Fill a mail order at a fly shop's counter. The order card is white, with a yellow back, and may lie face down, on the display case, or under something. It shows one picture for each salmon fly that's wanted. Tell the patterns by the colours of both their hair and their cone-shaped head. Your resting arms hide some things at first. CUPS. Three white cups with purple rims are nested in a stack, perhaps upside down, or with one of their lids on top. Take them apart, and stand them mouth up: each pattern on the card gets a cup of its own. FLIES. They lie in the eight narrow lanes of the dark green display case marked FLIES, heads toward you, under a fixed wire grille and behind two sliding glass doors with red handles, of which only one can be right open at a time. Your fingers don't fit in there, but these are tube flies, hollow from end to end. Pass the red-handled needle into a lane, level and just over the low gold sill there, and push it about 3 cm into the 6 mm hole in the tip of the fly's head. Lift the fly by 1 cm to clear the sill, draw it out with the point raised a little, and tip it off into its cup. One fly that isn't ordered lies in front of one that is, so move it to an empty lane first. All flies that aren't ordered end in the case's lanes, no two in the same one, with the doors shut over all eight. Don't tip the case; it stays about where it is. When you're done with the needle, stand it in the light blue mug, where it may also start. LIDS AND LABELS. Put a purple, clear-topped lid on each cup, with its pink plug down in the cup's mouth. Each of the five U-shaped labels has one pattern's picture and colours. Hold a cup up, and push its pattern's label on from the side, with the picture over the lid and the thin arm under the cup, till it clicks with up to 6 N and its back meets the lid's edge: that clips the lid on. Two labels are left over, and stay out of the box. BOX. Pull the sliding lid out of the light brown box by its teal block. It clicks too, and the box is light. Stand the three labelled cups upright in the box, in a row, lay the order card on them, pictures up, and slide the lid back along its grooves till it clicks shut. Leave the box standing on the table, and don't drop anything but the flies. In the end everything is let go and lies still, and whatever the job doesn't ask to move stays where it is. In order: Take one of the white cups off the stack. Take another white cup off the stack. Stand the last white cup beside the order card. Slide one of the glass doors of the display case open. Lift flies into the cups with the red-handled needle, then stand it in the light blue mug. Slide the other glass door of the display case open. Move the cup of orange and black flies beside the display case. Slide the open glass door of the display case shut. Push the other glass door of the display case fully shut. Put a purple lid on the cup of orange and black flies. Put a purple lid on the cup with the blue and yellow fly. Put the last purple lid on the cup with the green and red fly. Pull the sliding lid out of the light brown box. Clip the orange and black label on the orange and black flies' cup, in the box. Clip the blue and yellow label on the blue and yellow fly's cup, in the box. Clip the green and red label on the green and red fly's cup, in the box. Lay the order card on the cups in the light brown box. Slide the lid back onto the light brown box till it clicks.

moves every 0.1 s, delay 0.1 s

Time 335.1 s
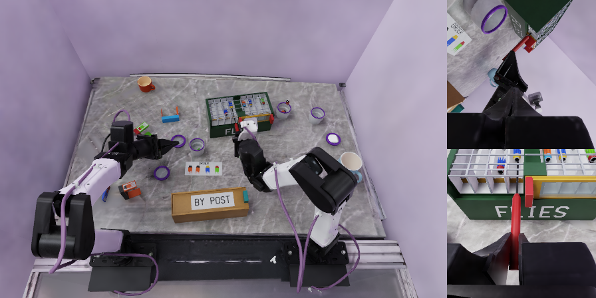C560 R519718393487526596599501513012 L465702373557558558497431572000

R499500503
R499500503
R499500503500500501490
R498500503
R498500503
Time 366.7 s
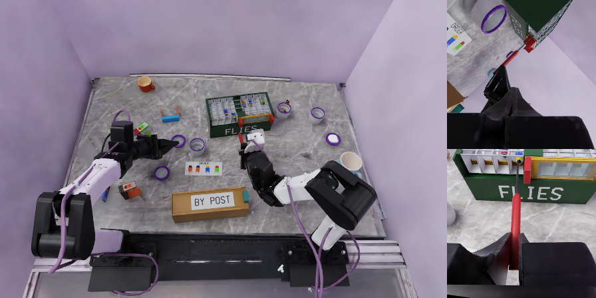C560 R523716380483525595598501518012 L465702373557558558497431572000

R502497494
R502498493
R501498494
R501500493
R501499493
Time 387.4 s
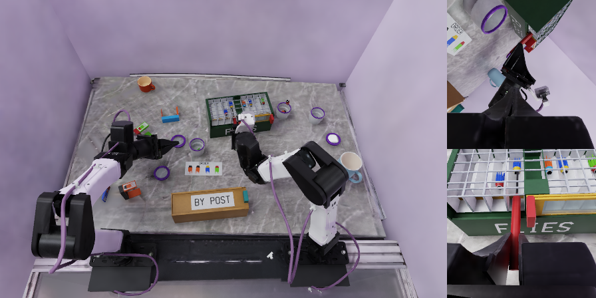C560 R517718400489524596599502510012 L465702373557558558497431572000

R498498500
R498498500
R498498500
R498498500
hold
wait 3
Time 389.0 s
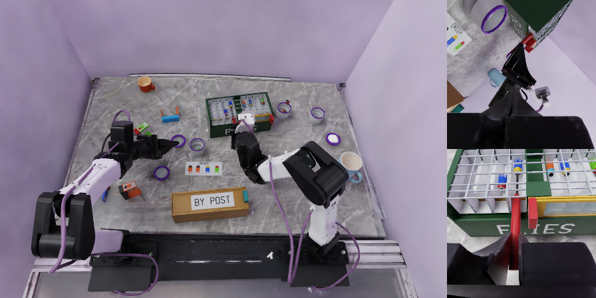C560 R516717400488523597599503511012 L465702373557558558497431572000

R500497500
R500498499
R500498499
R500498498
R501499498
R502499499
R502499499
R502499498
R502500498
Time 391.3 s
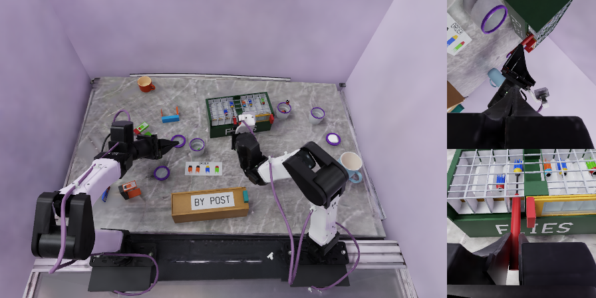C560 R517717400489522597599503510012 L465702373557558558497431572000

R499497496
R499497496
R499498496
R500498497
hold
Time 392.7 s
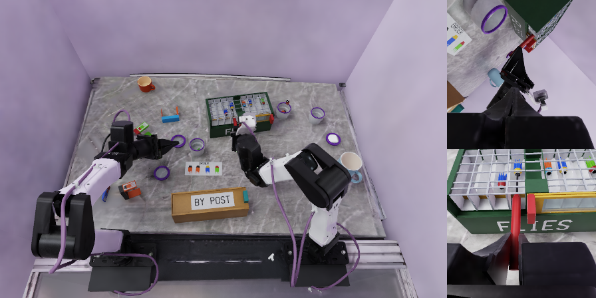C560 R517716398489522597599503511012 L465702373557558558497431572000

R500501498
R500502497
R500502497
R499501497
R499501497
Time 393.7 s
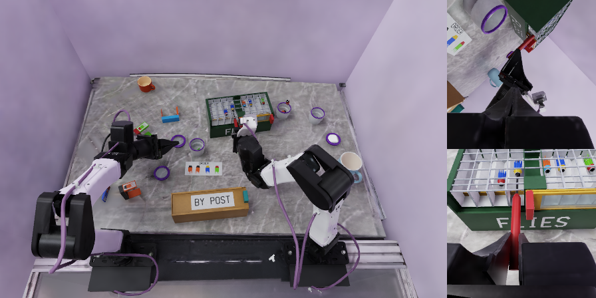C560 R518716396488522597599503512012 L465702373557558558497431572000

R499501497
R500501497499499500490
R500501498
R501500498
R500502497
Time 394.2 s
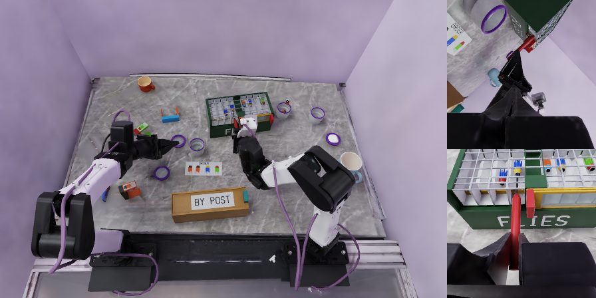C560 R518716395488522597599503512012 L465702373557558558497431572000

R500502497
R500502497
R500502497
R500502497
R499501497
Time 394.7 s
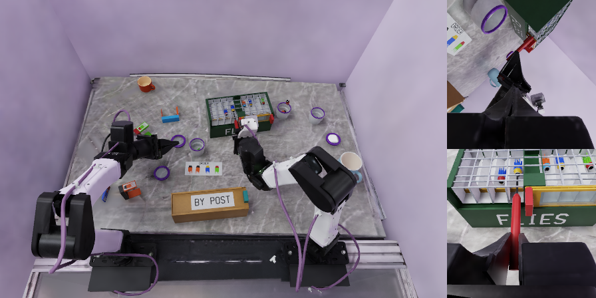C560 R518716394488523597599503512012 L465702373557558558497431572000

R499501497
R499500497
R500501497499499500490
R500501497
R500501497
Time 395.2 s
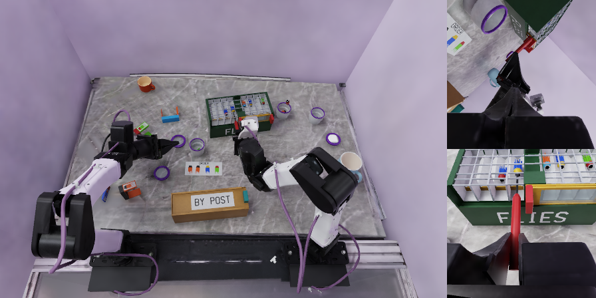C560 R519716393487523597599502513012 L465702373557558558497431572000

R500502497
R499503497
R499503496
R499503496
R500503496
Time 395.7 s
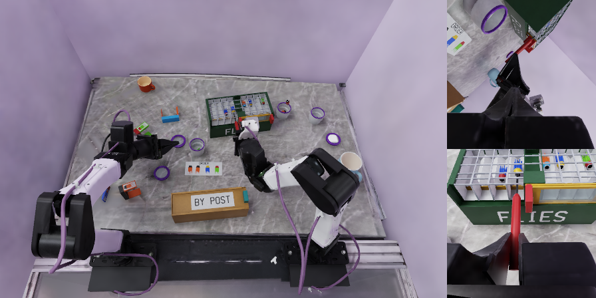C560 R519715392487523596599502513012 L465702373557558558497431572000

R500503497
R501503497
R501502497499499500490
R501502497
R500501498
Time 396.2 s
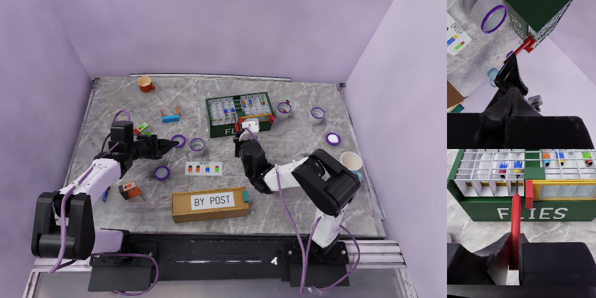C560 R519716391487523596599502513012 L465702373557558558497431572000

R499501498
R499502498
R499501497
R499501497
R499501497
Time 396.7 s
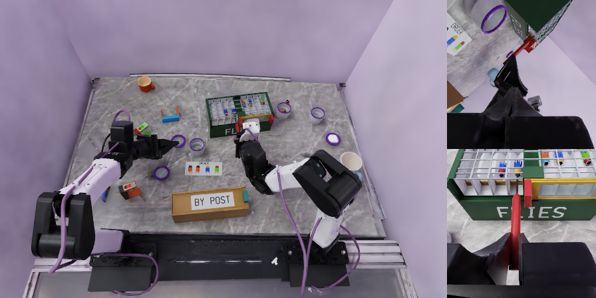C560 R519716390486523596599502514012 L465702373557558558497431572000

R499502498
R499502499
R499502500
R499502500
R499502500
R499502500
R499502500
R499502500
R499502500
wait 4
R500502499
hold
R500502499
R501502498
R501502498
R501502498
R501501498500500499490
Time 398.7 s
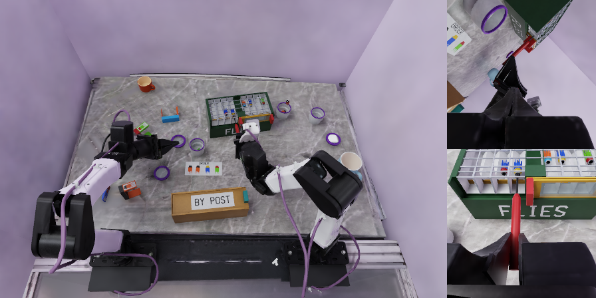C560 R519716390485524596599502514012 L465702373557558558497431572000

R501500498
R502499498
R502499498
R502498498
R502496498500500500490
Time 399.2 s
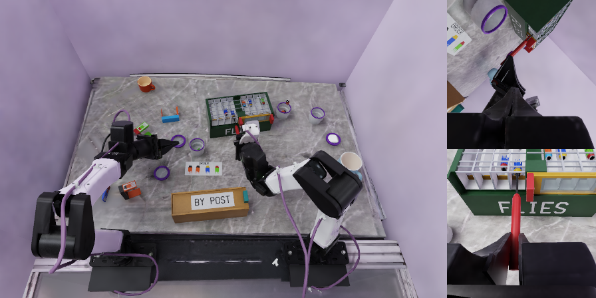C560 R519717389485524596599502515012 L465702373557558558497431572000

R502496498
R502495499
R502494498
R502494498
R502494497
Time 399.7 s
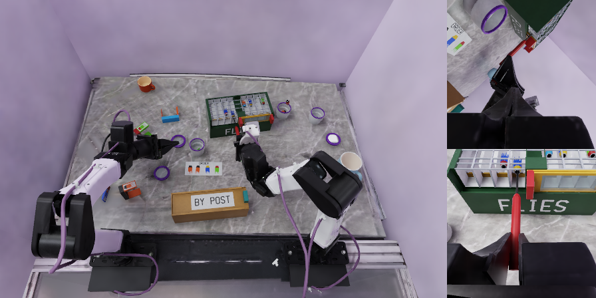C560 R519717388485525596599501515012 L465702373557558558497431572000

R502494497
R502494497
R502494498
R502494498501500500490
R502494498
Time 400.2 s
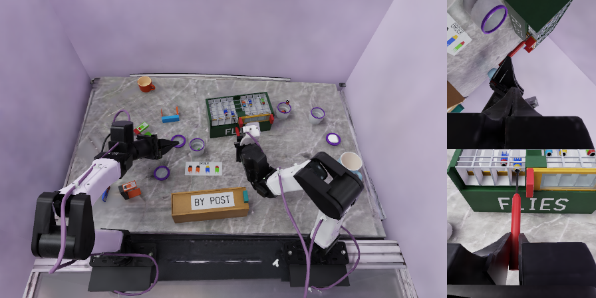C560 R520717387485525596599502515012 L465702373557558558497431572000

R502494497
R502494497
R502496498
R502498498
R502499498
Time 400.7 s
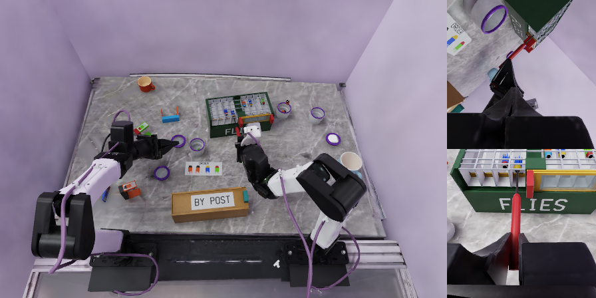C560 R520716386484524596599502516012 L465702373557558558497431572000

R502498498
R502498498500500499490
R503498498
R503498498
R503499498
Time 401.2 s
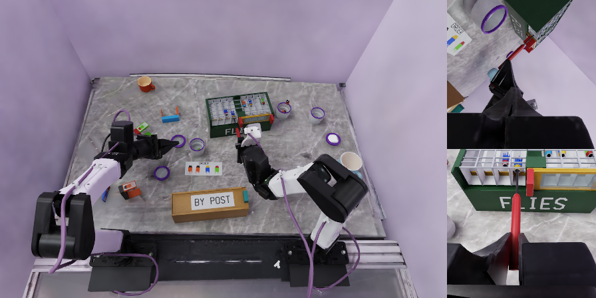C560 R520716385484524596599502516012 L465702373557558558497431572000

R502500498
R502500498
R502500498
R503500498
R503500498500500499490
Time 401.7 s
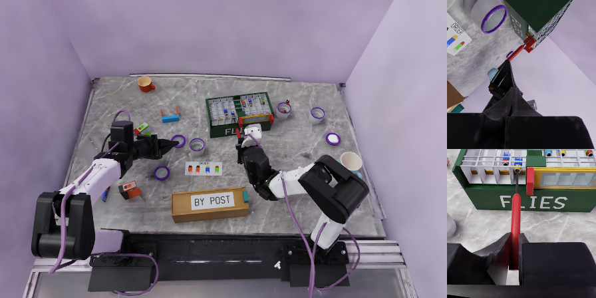C560 R520716385483524596599502517012 L465702373557558558497431572000

R503500498
R502500498
R502499498
R501499498
R501499498
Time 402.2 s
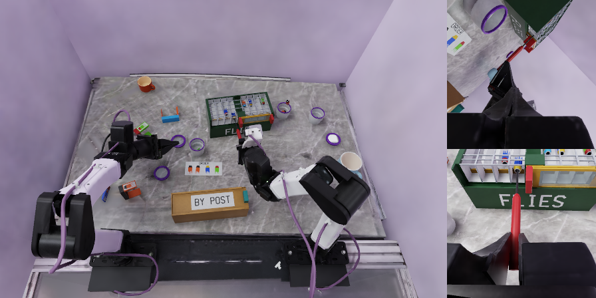C560 R521716384483524596599502517012 L465702373557558558497431572000

R501500498
R502499498
R502499499
R502498500
R501499500
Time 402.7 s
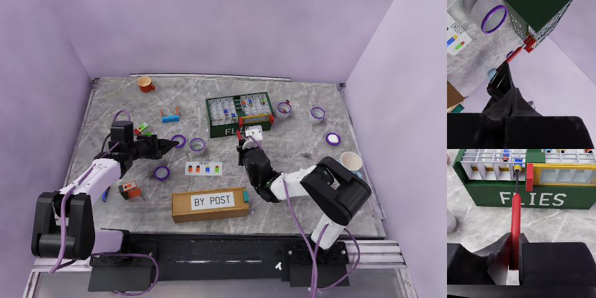C560 R521716383483524595599502517012 L465702373557558558497431572000

hold
hold
hold
R502499501
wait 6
R501501500
R501501499
R501501499499499500490
R501500498
R501500498
R500500498
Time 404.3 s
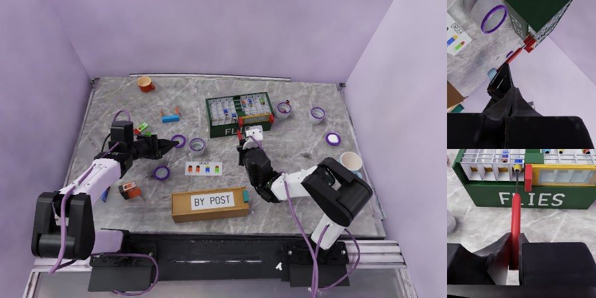C560 R521715383484524596599502517012 L465702373557558558497431572000

R500502498
R500502498
R500502497
R500501497
R500500497
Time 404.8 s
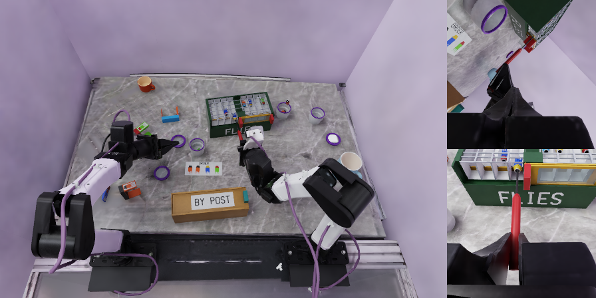C560 R522715382484525596599501517012 L465702373557558558497431572000

R499501497
R499500497
R499501497
R499501497500498500490
R498500496
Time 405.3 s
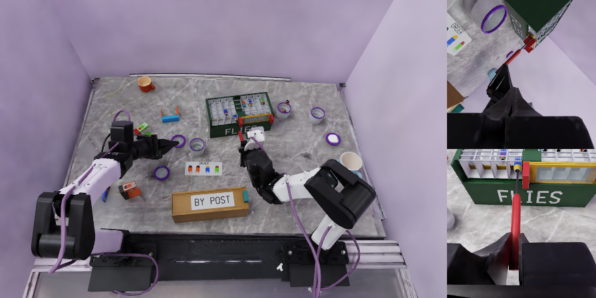C560 R523715382484525596599501517012 L465702373557558558497431572000

R498500496
R497499496
R497499496
R497500496
R497500496
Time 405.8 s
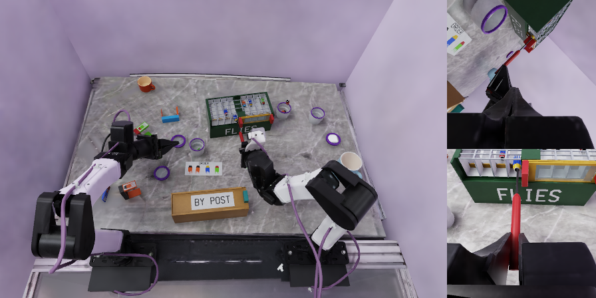C560 R523715381483525595599501517012 L465702373557558558497431572000

R497500496
R497500496
R497499497
R497499497
R498499496
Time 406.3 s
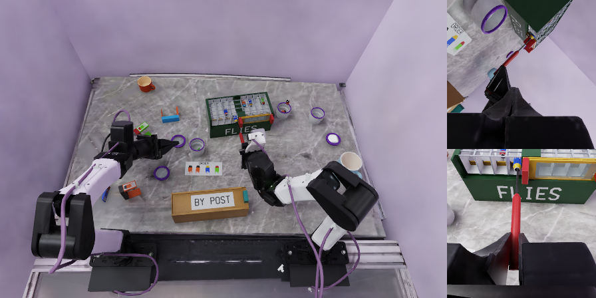C560 R523716380483525595598501517012 L465702373557558558497431572000

R498499496
R498499496
R498498497
R499499497500498501490
R500500497
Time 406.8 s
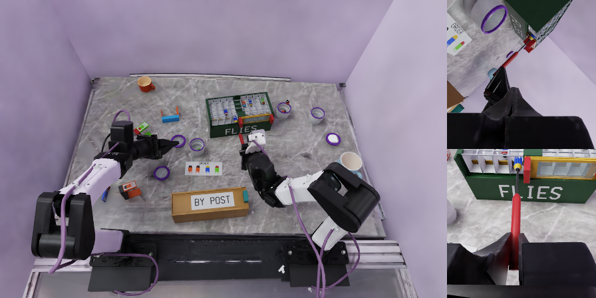C560 R523716379482525595598501518012 L465702373557558558497431572000

R500500497
R498499498
R498500498
R498500498
R498500497
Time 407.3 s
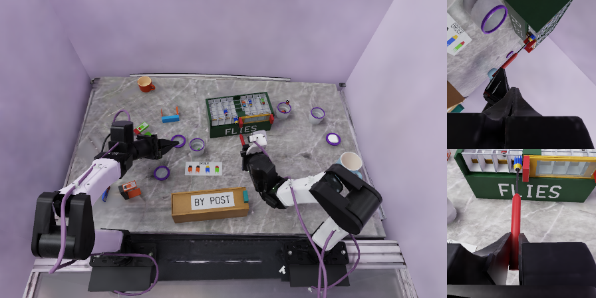C560 R524715378482525595598501518012 L465702373557558558497431572000

R498500497
R498500497
R498500497
R497501496
R497501496
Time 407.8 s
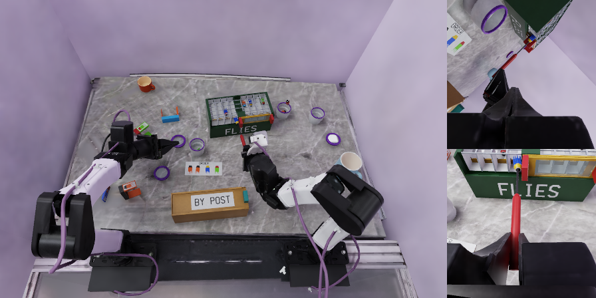C560 R524715377482525595598501518012 L465702373557558558497431572000

R497501496
R498501496
R498500497
R498500497
R499500498
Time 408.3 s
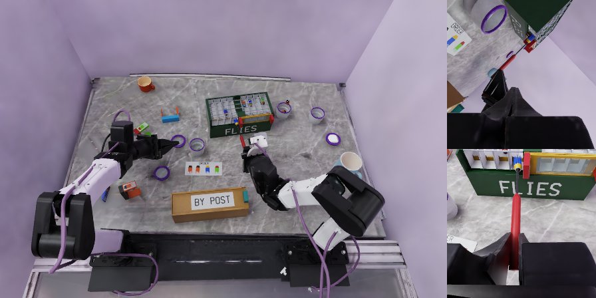C560 R524715376481525595598501519012 L465702373557558558497431572000

R499500498
R498500499
R498500499
R498501499
hold
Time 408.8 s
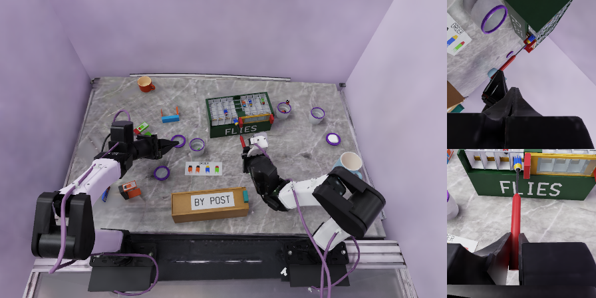C560 R524715376481525595598501520012 L465702373557558558497431572000

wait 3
R500501500500499500490
R500501499
R500501498
R500502497
R499501496501499500490
R499500495
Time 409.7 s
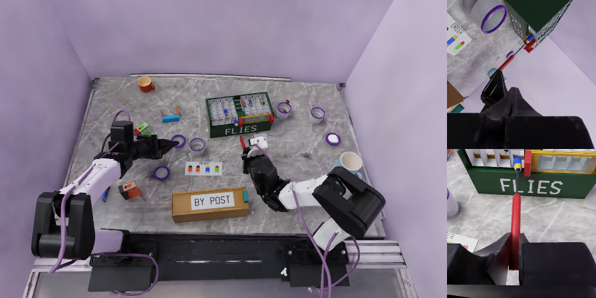C560 R524716375480525595598501520012 L465702373557558558497431572000

R499499495503500501490
R501498496503500501490
R502497496504501502490
R502497496504501502490
R502496495504501502490
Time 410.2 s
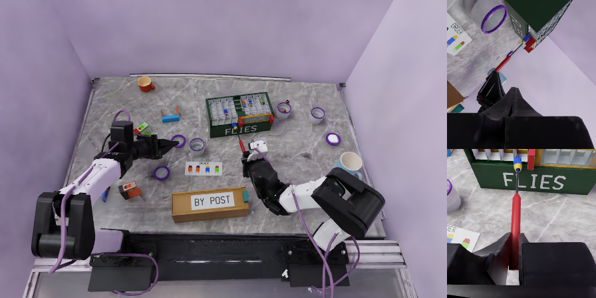C560 R524717372479525595598501522012 L465702373557558558497431572000

R502496495504501501490
R503494494505502501490
R503491494506502502490
R503485494508502502490
R503479496510502503490
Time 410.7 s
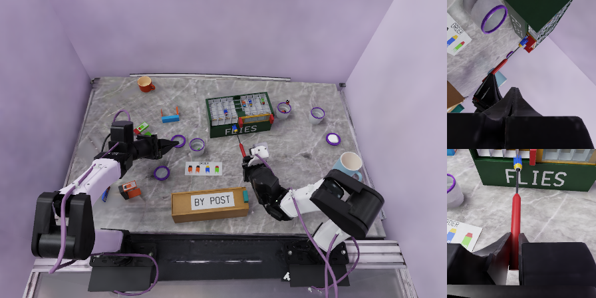C560 R524718369478522595598501522012 L465702373557558558497431572000

R503472499512502503490
R503467501513502504490
R503465503514502504490
R503465505514502503490
R503471508513502502490
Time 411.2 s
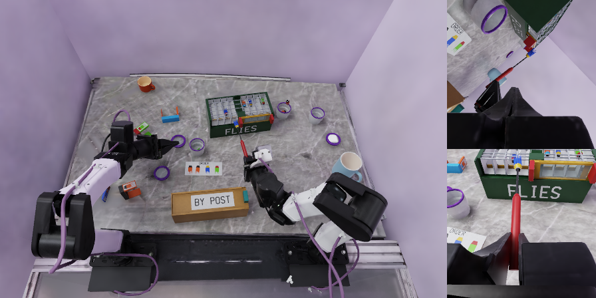C560 R524709368478510597598503521012 L465702373557558558497431572000

R503476512512502502490
R503483510509501501490
R502490508506501500490
R502494506503501499490
R501495505
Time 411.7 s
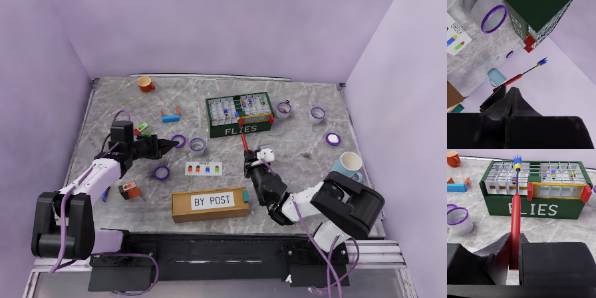C560 R524704369479501598598504521012 L465702373557558558497431572000

R501497505
R501497505
R501497504
R500497503
R498497502
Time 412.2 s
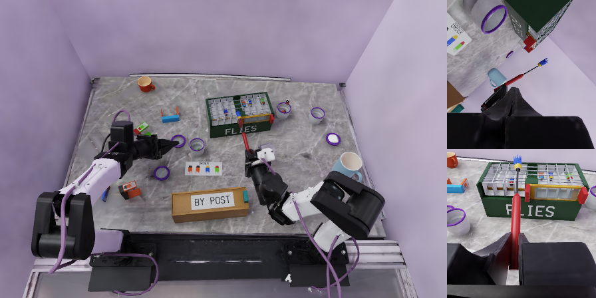C560 R525704370480501598598502520012 L465702373557558558497431572000

R498497502
R498498502
R498498501
hold
hold
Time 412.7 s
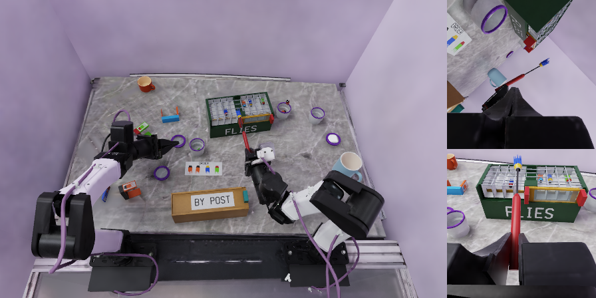C560 R525703370480500598598502520012 L465702373557558558497431572000

hold
R505500504500501500490
R511501509500503500490
R521501515500506500490
R527502518500508500490
R533502520500510500490
R536503521500510500490
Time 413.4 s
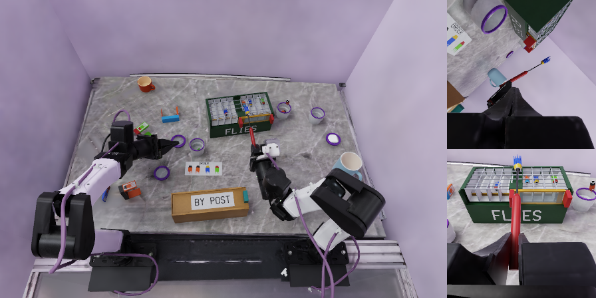C560 R533704376489500599599502511012 L465702373557558558497431572000

R527502516500507500490
R528502515500507500490
R530502514500508500490
R525501512500506500490
R531502512500508500490
